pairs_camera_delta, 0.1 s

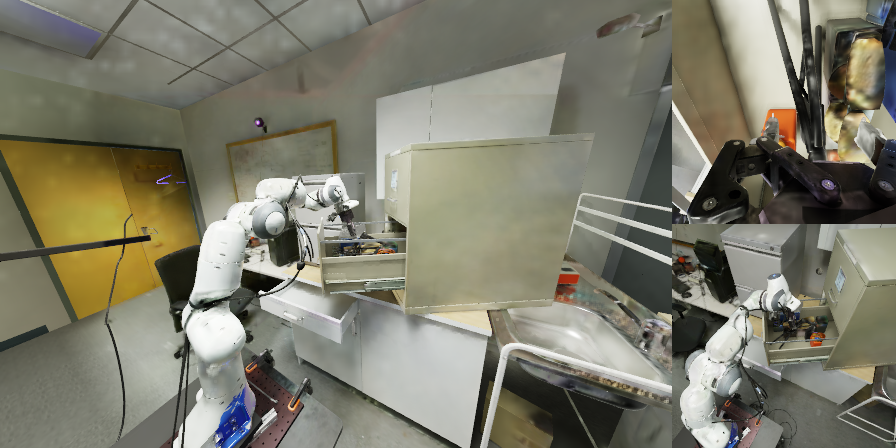R 108 81 1014, 38 91 14, 8 -18 98, 76. Camera 658, -6 -97 -24

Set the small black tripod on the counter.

position x=+15 y=+25 z=-1 rotation rx=-1.0 ry=+0.8 rz=-1.2 grip=-1
